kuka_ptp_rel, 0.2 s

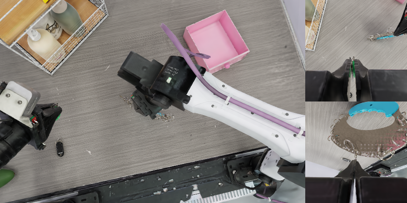R joints 47 106 94 -67 -3 111, 243 21 156, 9 17 -98, -89 -44 -16, 2. L joints -7 55 62 -43 30 20, 260 201 278, 63 -58 -51, -67 -74 0, 4. Camera 141 5 764, 18 -4 -98, -22 -98 0

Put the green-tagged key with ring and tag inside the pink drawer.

R: PTP_REL {A1 1.62, A2 5.24, A3 3.81, A4 0.95, A5 -0.19, A6 -0.14}
R: GRIP(0.0)
L: GRIP(0.0)
